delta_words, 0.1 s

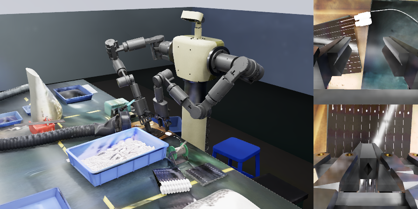R -52 846 1851, 31 92 -23, -58 -1 -81, 0. L 44 789 1764, 12 94 31, 66 15 -74, 44. Camera 878, 0 34 94, 100 0 0

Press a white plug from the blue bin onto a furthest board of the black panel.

R right 0 tipaway 0 L left 28 up 30 near 50 tipnear 2 cw 6 tipleft 2 open 1
